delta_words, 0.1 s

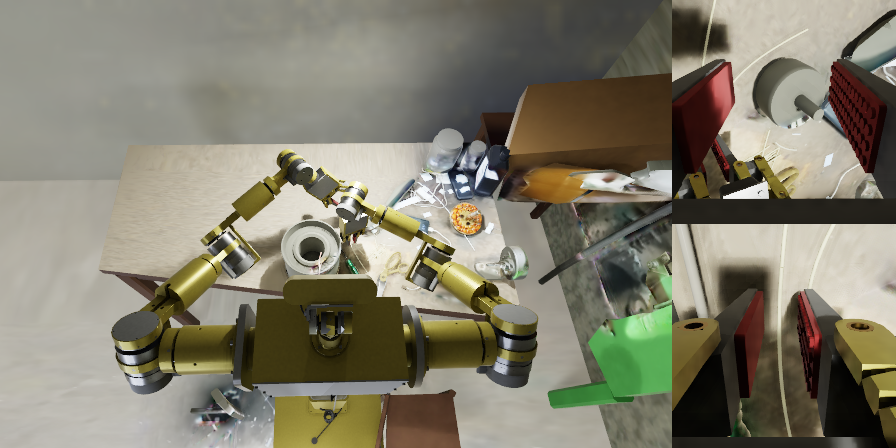R 85 1337 638, 0 100 0, 92 0 39, 17. L 51 1225 751, 51 85 14, 74 -51 45, 48. Camera 1372, 2 88 47, 100 -2 0

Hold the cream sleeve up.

R left 1 down 3 near 2 tipaway 0 close 6 L left 2 down 1 away 1 tipaway 0 open 2
